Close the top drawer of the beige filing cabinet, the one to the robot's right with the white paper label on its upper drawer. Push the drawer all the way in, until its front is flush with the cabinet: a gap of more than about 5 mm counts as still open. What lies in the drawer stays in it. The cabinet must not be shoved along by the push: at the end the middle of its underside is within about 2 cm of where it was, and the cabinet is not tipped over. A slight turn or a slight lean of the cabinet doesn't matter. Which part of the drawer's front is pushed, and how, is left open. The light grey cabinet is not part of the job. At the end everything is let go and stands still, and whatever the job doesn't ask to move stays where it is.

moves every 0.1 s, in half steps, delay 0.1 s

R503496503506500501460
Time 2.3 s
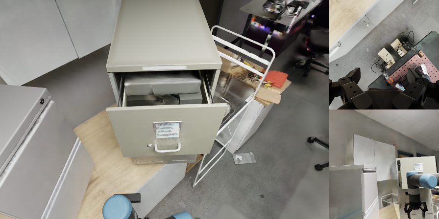C550 R467719283502600500600498504085

R506490509510500500460
R511484514518500500460
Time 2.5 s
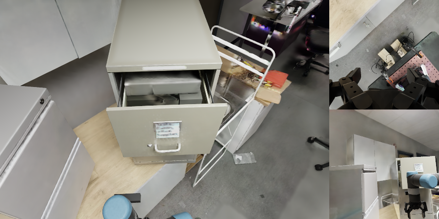C550 R468718284502600502600498504076

R514482515520500499460
R516480517523500501460
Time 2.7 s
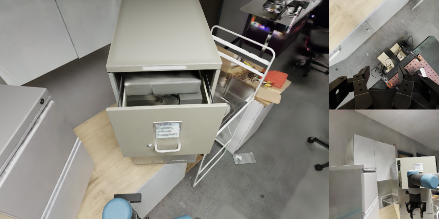C550 R469717285502600508600498504048

R517480519522502499460
R517482519522502499472
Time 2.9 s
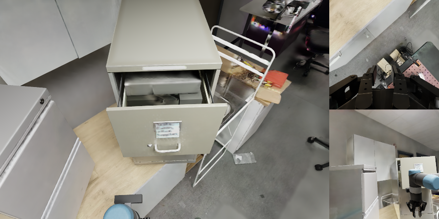C550 R470715287502599515600498503021

R516482517524502499487
R516482517523500501500
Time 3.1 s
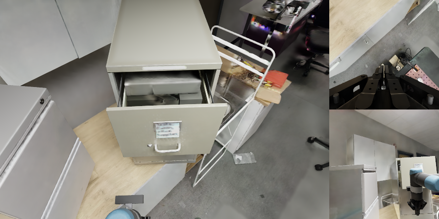C550 R471712289502597523600497502002

R516482517525500500500
R516482517523500501500
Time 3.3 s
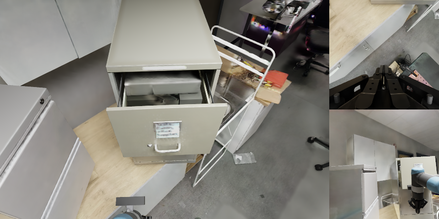C550 R472710290502595530600497502001

R516484517524502499500
R516482517522502499499
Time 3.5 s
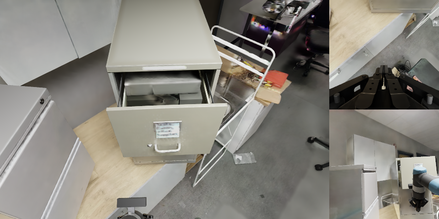C550 R474708292502592539600497502001

R516482517522500499499
R516482517523500501499
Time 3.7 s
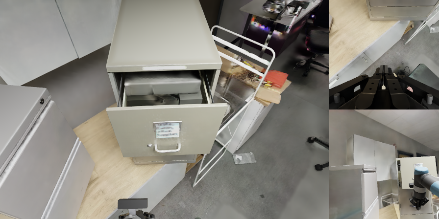C550 R475706294502590544600497501001

R516484517522500499499
R516484517522502499499
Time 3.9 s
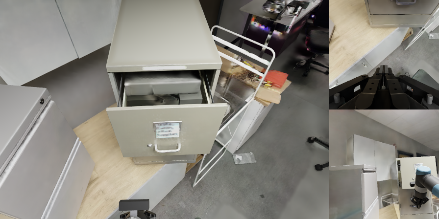C550 R476704295502586551600497501001

R516482517522502499499
R516482517525502500499
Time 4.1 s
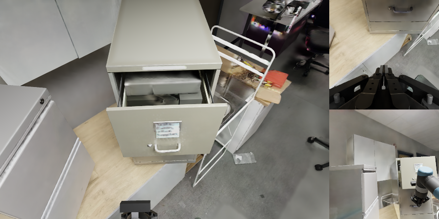C550 R478702297502582557600497500001

R517482519525500500499
R517482519522500499499
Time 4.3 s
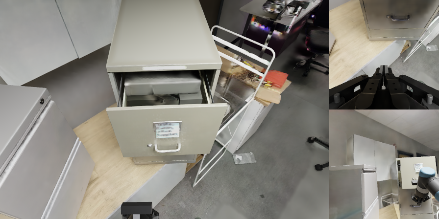C550 R479700299502577564600497500001

R517482519522500499499
R516482517522502499499
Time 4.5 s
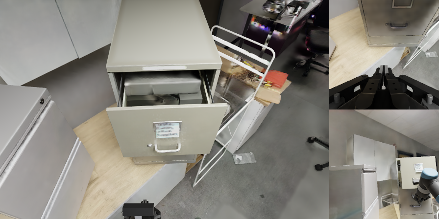C550 R480698301502572569600497500001

R516484517523502501499
R516482517522502499499
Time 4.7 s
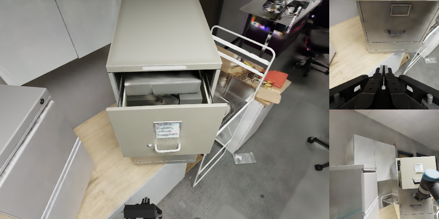C550 R481696302502567575600497499001

R516482517522500499499
R516482517522500499499
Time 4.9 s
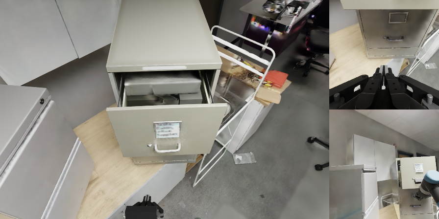C550 R483694304503561579600498499001

R517482519523500501499
R517482519523502501499
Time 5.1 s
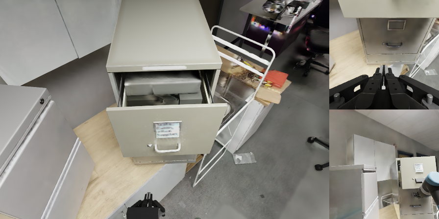C550 R484691306502555584600498499001

R516482517525502500499
R516484517522502499499
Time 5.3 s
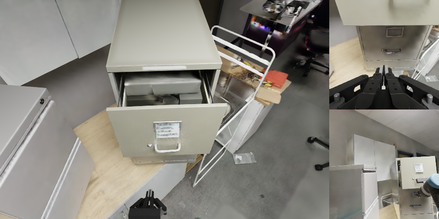C550 R485689307503548588600498498001

R516484517522500499499
R515484519522500499499
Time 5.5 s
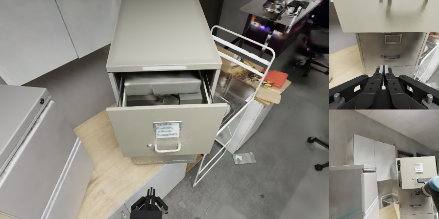C550 R487687309503541591600498497001

R515484519523500501499
R515484519523502501499
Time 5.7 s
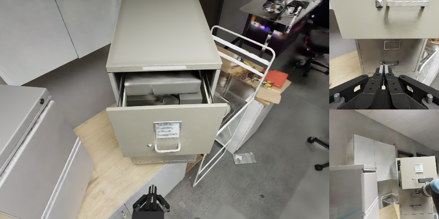C550 R488685310503534594600498498001

R517484519522502499499
R514486517522502499499
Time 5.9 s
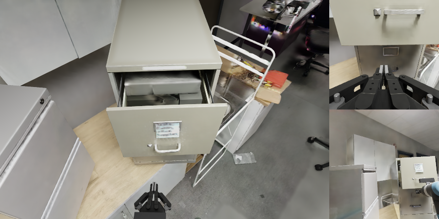C550 R489682312503526596600499497001

R517486519522500499499
R515486519521500501499
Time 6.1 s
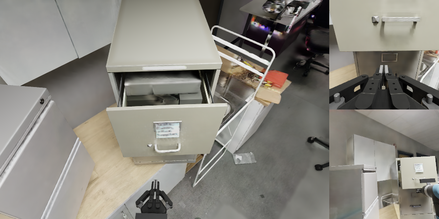C550 R491680314504519598600499496001

R517484519522500499499
R515484519522502499499
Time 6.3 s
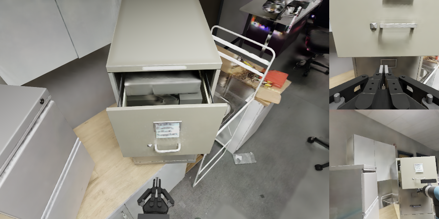C550 R492678315503511599600499497001

R517484519522502499499
R509494512513502501499
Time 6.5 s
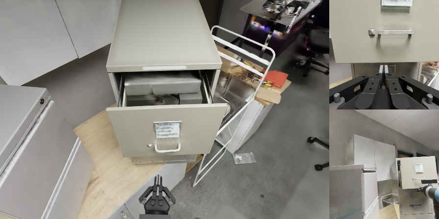C550 R493676317504503600600499496001

R505502505
R500508502
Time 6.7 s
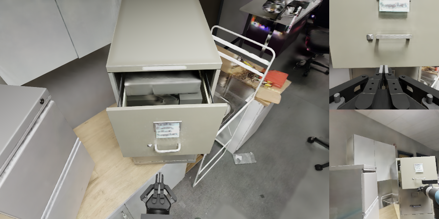C550 R494675318505499600600500495001

R502508501
R500508502
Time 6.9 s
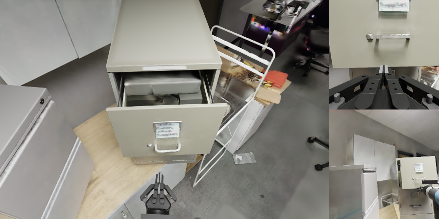C550 R494675318505499600600500495001

R500506500
hold
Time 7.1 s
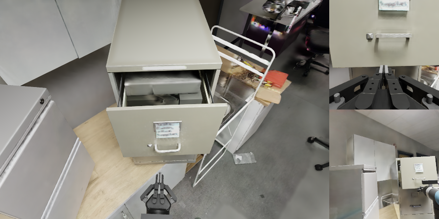C550 R494675318505500600600500495001

hold
hold
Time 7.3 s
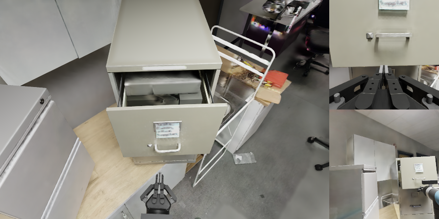C550 R494676318505500600600500495001

R499500506
R499500515
R499498523
R498494529
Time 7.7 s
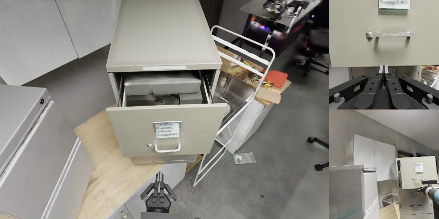C550 R494676320505500600600500495001

R497490531
R497490531
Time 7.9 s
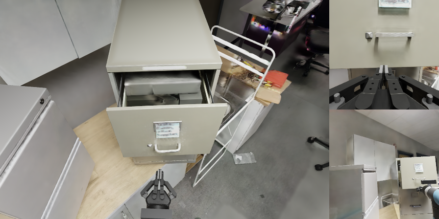C550 R494675322505500600600500495001

R497488530500498500499
R497488530
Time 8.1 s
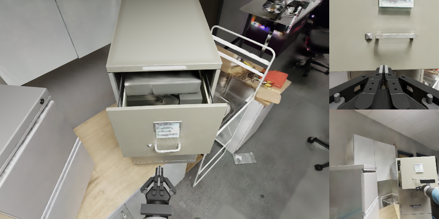C550 R494675325505500600600500495001

R497486531
R497488531
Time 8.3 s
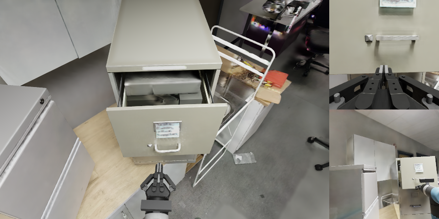C550 R494674328504500600600500496001

R499490531502498500499
R497490531
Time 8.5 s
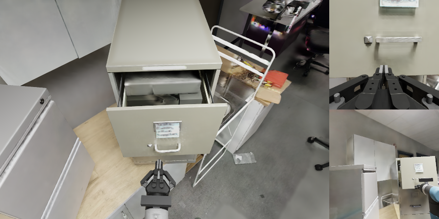C550 R493673330504500600600500496001

R499494531
R497494533500498500499
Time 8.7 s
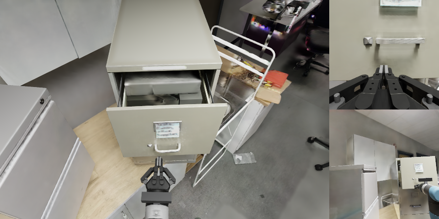C550 R493673333503500600600500497001

R499496531
R497496533
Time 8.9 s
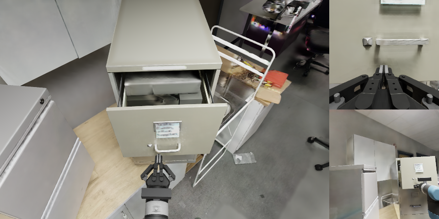C550 R493673336502500600600500498001

R499496533500498500499
R499498533
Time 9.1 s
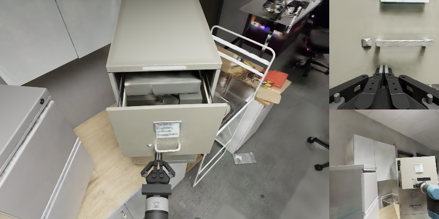C550 R493672339502500600600500498001

R499498533
R497498533502498500499
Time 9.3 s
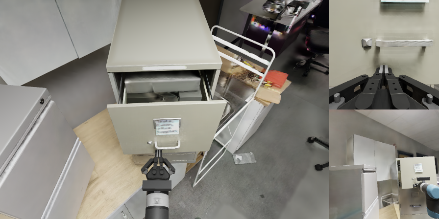C550 R493672342501500600600500499001

R497498533
R497498533500496500499
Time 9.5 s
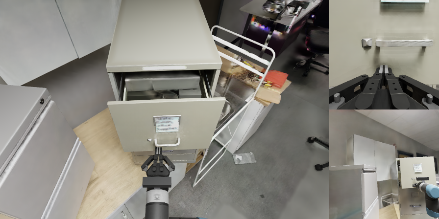C550 R493672344501500600600500499001

R499498533
R500498535
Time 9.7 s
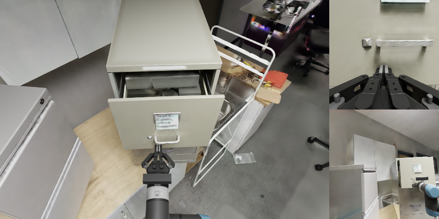C550 R493672348499500600600500501001

R500498535
R498498535500498500499
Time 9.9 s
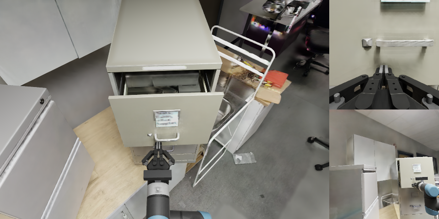C550 R493672350499500600600500501001

R497498533
R497498533
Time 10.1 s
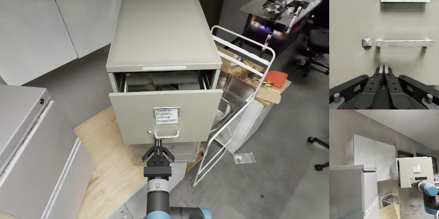C550 R492672353499500600600500501001

R499498533500498500499
R499498533
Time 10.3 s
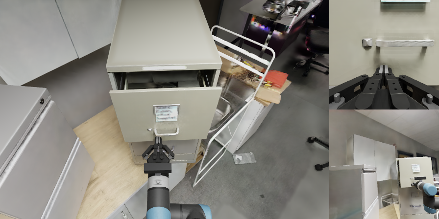C550 R492672356498500600600500502001

R497498533
R498498535502498500499
